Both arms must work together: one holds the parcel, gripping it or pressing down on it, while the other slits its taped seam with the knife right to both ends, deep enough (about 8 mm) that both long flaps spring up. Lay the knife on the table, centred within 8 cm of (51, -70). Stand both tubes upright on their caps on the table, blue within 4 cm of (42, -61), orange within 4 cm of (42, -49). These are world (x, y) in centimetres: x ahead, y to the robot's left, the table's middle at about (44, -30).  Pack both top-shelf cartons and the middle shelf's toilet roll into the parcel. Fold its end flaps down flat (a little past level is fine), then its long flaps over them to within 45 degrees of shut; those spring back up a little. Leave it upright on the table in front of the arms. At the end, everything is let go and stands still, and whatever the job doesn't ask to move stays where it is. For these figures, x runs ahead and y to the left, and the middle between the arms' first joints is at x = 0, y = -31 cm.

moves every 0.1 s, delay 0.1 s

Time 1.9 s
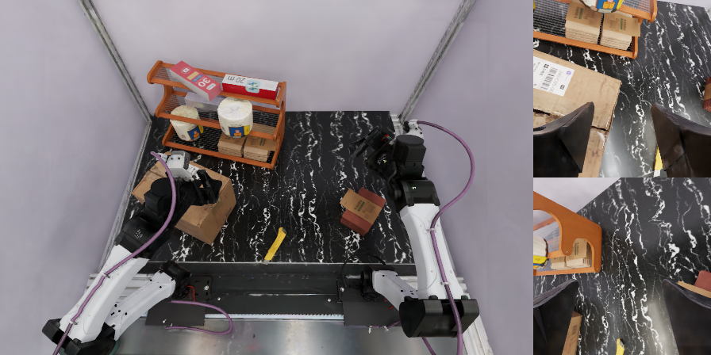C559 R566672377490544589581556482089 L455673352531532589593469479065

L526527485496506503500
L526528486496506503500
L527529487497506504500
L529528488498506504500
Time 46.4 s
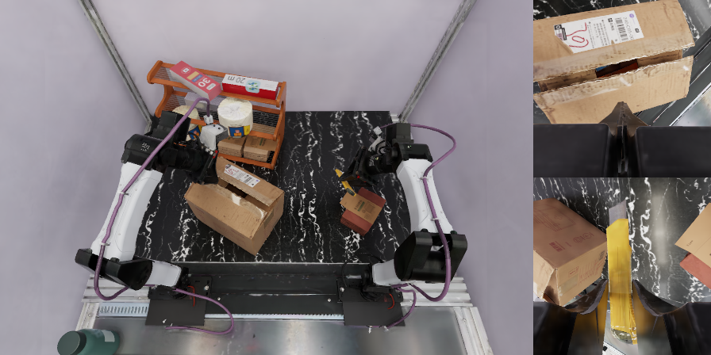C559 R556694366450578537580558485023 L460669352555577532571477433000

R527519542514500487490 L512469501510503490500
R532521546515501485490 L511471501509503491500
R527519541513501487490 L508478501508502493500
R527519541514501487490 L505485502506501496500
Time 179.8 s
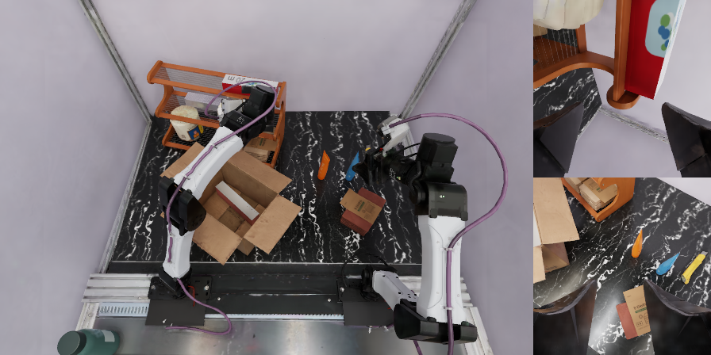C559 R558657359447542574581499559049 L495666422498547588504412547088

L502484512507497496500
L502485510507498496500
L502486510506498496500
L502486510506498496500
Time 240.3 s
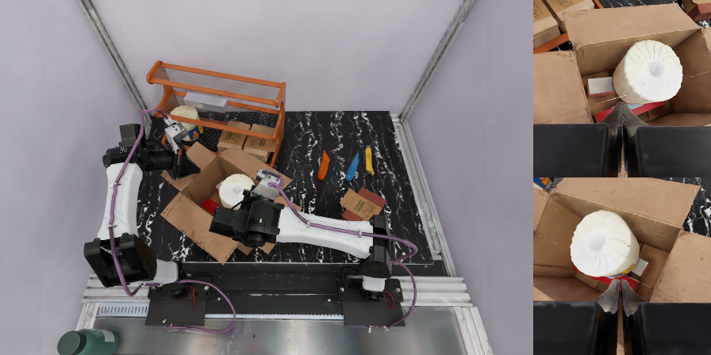C559 R486683339496553584593533484000 L442679368577548543560471426000

R519494484484497529500 L480505486482479489500
R514497487484497529500 L480508486481478488500
R510501487485495529500 L480509488481478487500
R509502485485494529500 L480508489482477487500
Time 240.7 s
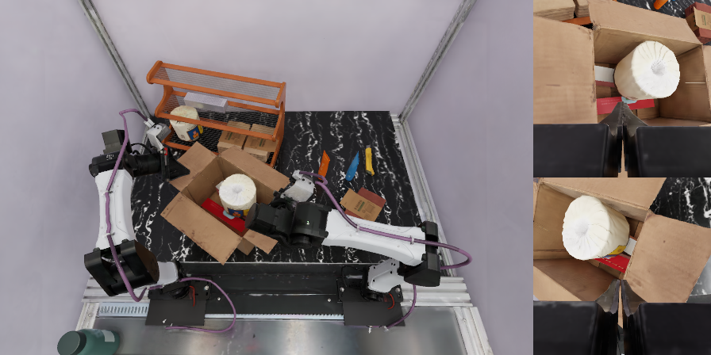C559 R497682334481563576585550480000 L434678366570547553571457444000

R509500484486493530500 L479508491483477487500
R508495484488492531500 L479509492483477487500
R508494483489492532500 L478509493484477487500
R508494483491491532500 L478511494485477487500
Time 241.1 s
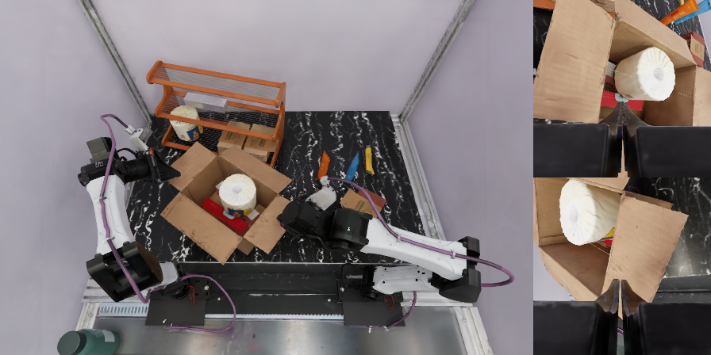C559 R506685329462565566572566476000 L426678364563547562575442468000

R509493482493491532500 L477513494485477487500
R509491482494490532500 L477513495486477487500
R510490481497490533500 L475514496486476487500
R510488482498490532500 L476516496487477487500
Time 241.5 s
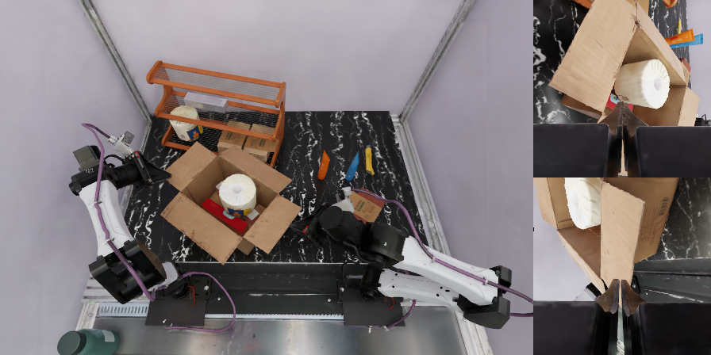C559 R514688324443557559553580474000 L418680363555547569571430492000

R502487486500491525500 L483514496490482490500
R494482491500492517500 L484515496491484491500
R487484495501493510500 L484515497491485492500
R488486498501495507500 L483516497491484492500
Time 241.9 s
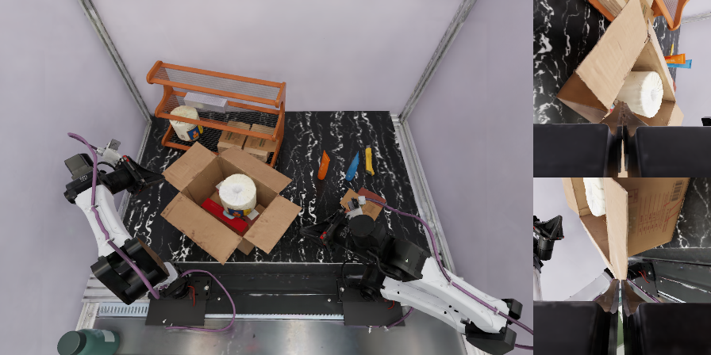C559 R519687320429544555536590475000 L411682362547547575561422511000

R490488500501496506500 L485517497492486493500
R491489501501497505500 L488518497493488494500
R492490501501498505500 L489516497494489495500
R493492502501499504500 L490515497494490496500
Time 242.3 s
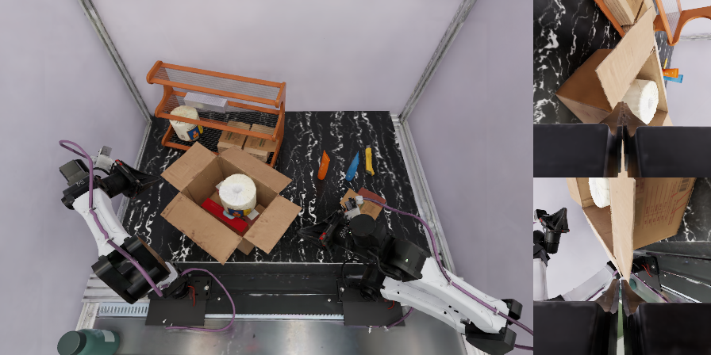C559 R518686319427543553535590476000 L408684362542548577554418521000

R495494502 L490514497494491496500
R497496501 L491515497494491497500
L493515497495492497500
L495515497495494498500
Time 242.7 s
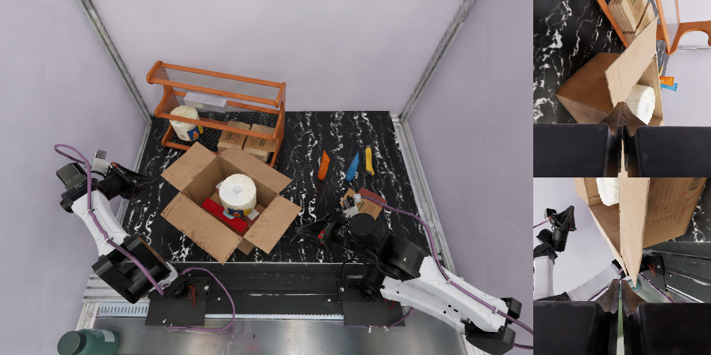C559 R516684320426540553532592477000 L405685362539548579549417527000

L497512497496496500500
L498510497497497501500
L498510497497497501500
L499510497497497501500
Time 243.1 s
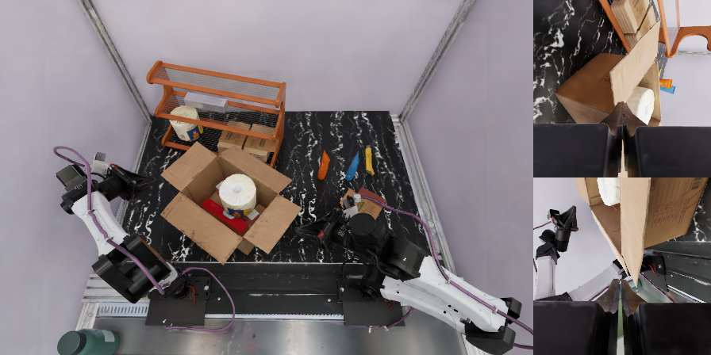C559 R516684320425540554532592476000 L404686362538548579547416529000

L499509497497498501500
L499506498
L499503499
hold
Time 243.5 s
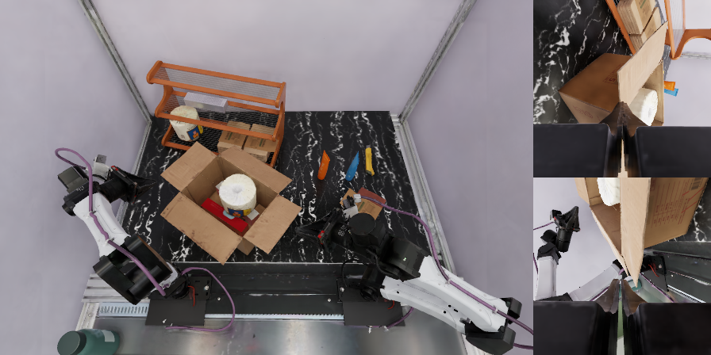C559 R516684320425540554532592476000 L404688361536550579547417532000

hold
hold
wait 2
R502515500 L500514502501501502500
R502530500500499499500 L499529504503502504500
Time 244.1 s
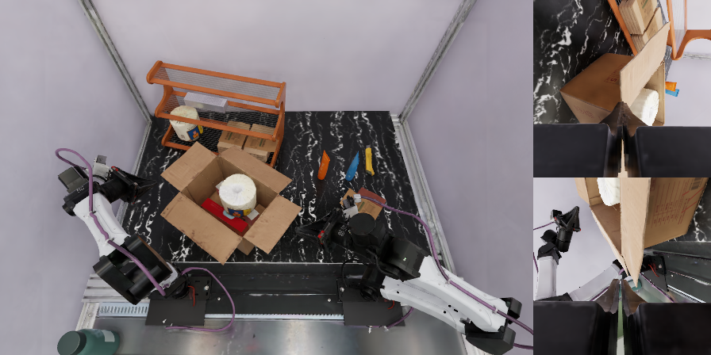C559 R516684320425540554532592476000 L404689361536551578547418532000

R502544500 L498542505504503506500
R500533500 L496531506504503506500
R491524506503498503500 L504516519505503507500
R482519511504497504500 L513505531505503507500
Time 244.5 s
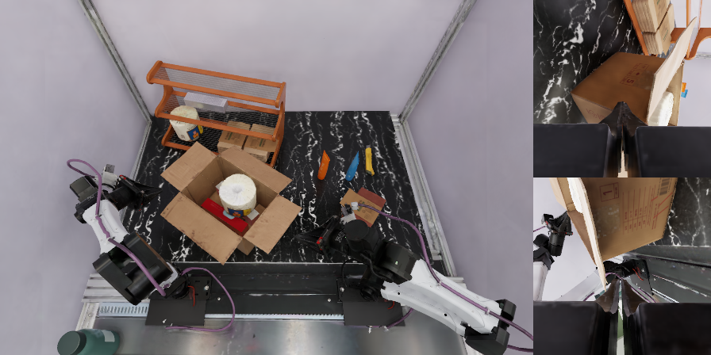C559 R518697320428545553536590473000 L404699361535551578547418532000

R483514511504497504500 L514504528503502504500
R475510515503497503500 L517496528
R468499520505497504500 L514488527
R470494518505498505500 L512488522
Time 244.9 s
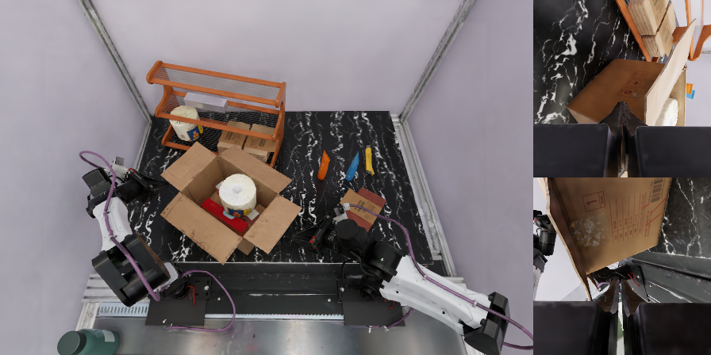C559 R513704323428545552536589473000 L409700367536551578552419528000

R476478515505498504500 L514471513499498500500
R481455511506498506500 L509454505498495500500
R481432513506498506500 L516442495493491499500
R480428515504498503500 L528439486489489498500
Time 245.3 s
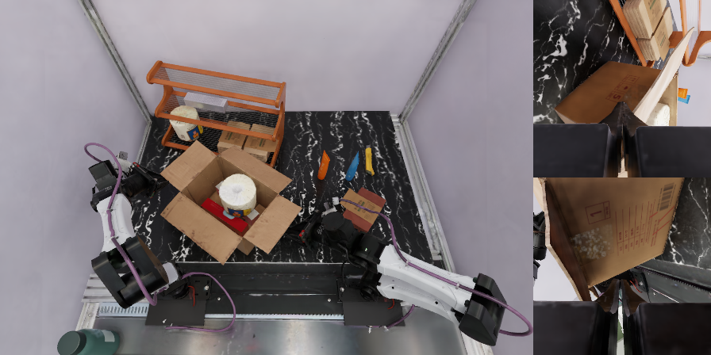C559 R506702328427545552536589473000 L412695370534553578551420532000

R479448518499498496500 L537457476483487495500
R479467521496498492500 L539476471480485493500
R482482517495498491500 L531491473480484493500
R479490519495498491500 L528502474480483494500
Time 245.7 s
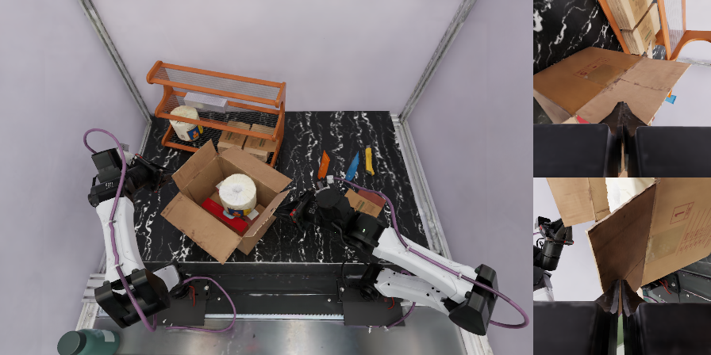C559 R498683335427544553535590473000 L423681365528559575547423543000

R477493520495497491500 L526505476481482495500
R477491521496497493500 L523505480484484496500
R475500524496498493500 L521514481485483496500
R475508523496498493500 L517524482484481496500
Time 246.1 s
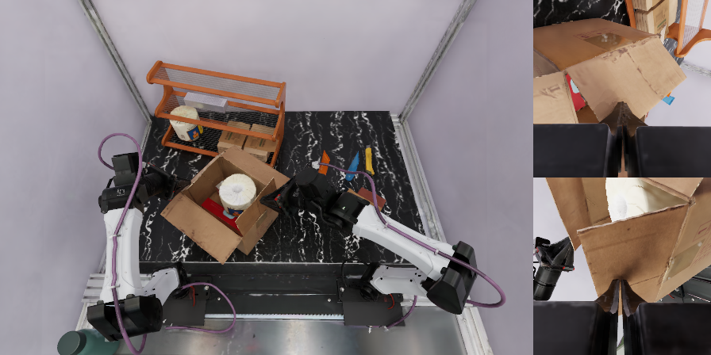C559 R490682343432554549543584468000 L433683358523569568537429560000

R481508517498498494500 L512524487486484497500
R483514516498498494500 L508529489486485497500
R486518515498498494500 L503529494488486498500
R488520515498498495500 L503532495489487499500
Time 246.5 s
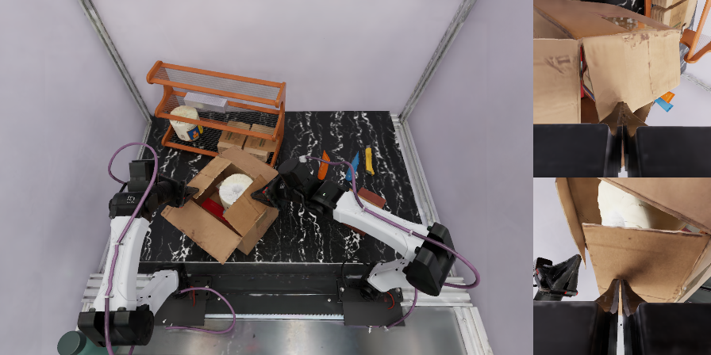C559 R484688349436561546549579464000 L438689353518576562527435571000

R490524513498498496500 L504529496491489499500
R494520508499498497500 L501517500495492500500
R494513506 L499508503498494501500
R495507504 L499498505500496501500
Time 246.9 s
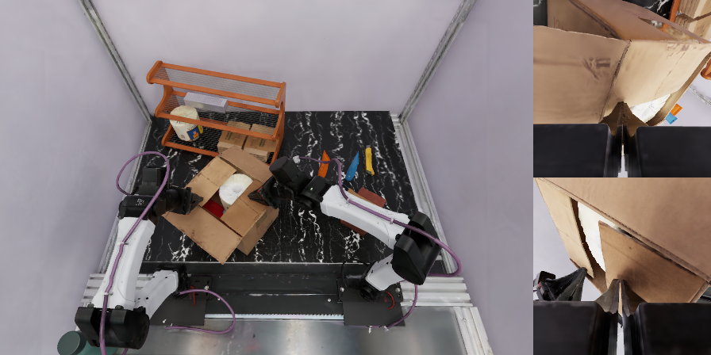C559 R482696352439567543554575460000 L439698350515582555519443580000

R497504503 L500494504
R499499501 L498480505503498501500
R500495501 L496465506505497501500
R500495501 L496464507506498502500
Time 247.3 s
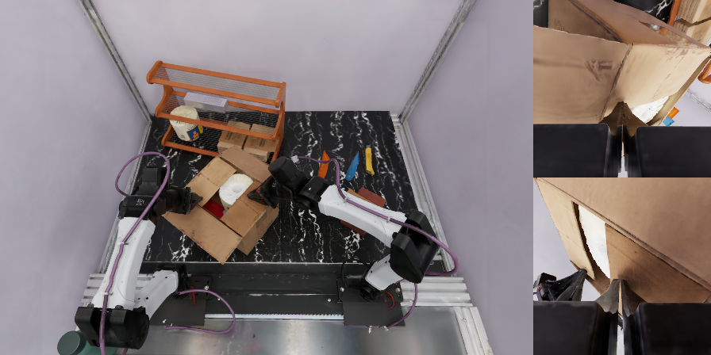C559 R481696353439566544553575461000 L439697351514582556517442580000

R509488502502499501500 L491458510510496502500
R518480504503501503500 L485460510512493502500
R522476504503501504500 L482460510513492502500
R531472505505503507500 L481454511517491502500
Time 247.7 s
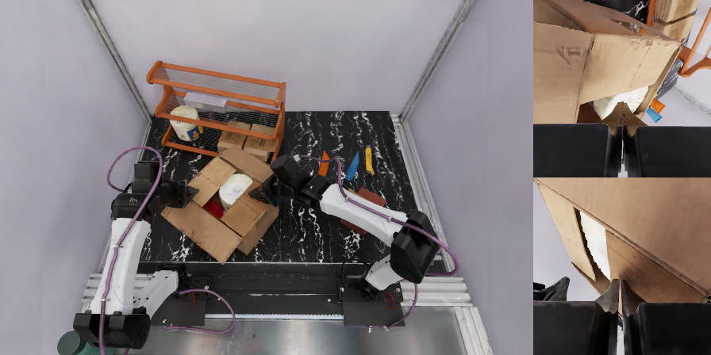C559 R483695355439565545552576460000 L437687353512576563515436575000

R538476504507503508500 L482452513518492502500
R544483505507504509500 L482450516519492502500
R530485504507502508500 L485458515516494502500
R526491505509502509500 L486457515516494502500
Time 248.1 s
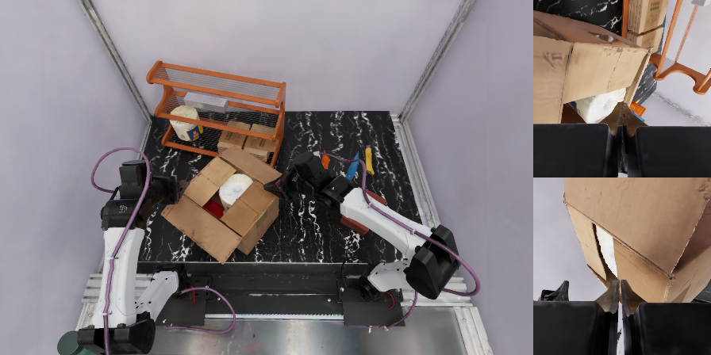C559 R496690358439560552544580460000 L432678355506568573510426567000

R526500505511502509500 L487457515517494502500
R533509506512503510500 L485451516519494502500
R532514508513504509500 L487456514517494502540
R523514508514503510500 L490463511514496502540
